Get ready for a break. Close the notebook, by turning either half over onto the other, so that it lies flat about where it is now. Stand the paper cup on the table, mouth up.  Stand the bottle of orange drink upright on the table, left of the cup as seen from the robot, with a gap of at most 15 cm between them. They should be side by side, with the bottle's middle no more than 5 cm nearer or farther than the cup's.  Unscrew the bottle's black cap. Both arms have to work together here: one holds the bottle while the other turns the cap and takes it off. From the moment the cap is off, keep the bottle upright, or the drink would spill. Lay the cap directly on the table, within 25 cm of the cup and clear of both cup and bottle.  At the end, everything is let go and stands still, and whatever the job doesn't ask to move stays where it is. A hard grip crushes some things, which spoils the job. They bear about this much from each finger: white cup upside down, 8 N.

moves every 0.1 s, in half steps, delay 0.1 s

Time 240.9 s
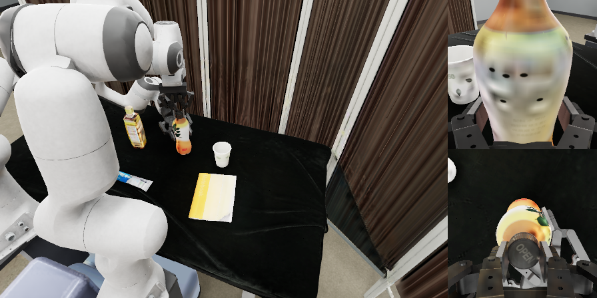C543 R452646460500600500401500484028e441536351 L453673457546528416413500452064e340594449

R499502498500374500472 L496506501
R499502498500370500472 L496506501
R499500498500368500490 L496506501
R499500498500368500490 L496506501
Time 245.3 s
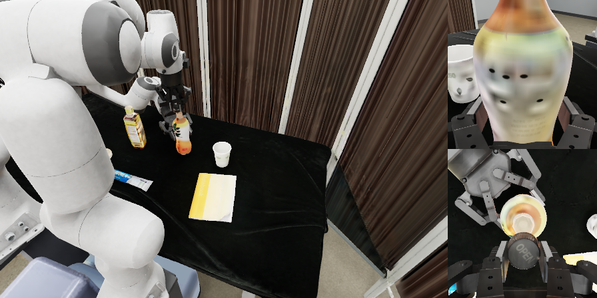C543 R451636453501600504598500481028e439532339 L453673457547528416413499451064e340594449

R493544337493502503490 L495506498
R493572348494502502490 L495506498
R496612372 L495506498
R498640393 L495506498
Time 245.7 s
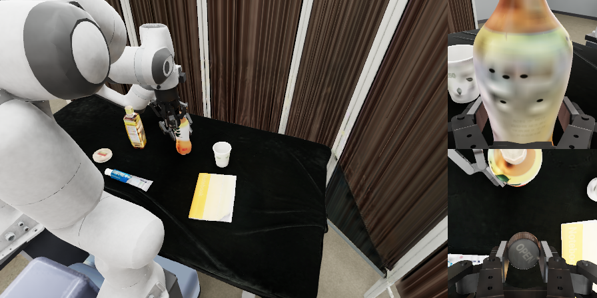C543 R450642433502600502598499481028e433529326 L453673457547528416413499451064e340594449

R496662422496502506490 L495506498
R494672442496502506490 L495506498
R495672465494502507490 L495506498
R496670480491500506490 L495506498
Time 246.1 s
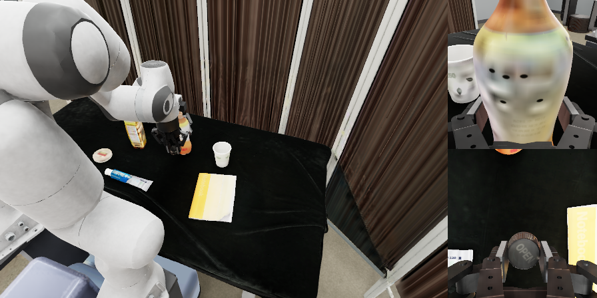C543 R450663422502600504598499481028e434530328 L453673457547528416413499451064e340594449

R500652489491500504490 L495506498
R502636495491504504490 L495506498
R506608498490504502490 L495506498
R508586499490504502490 L495506498
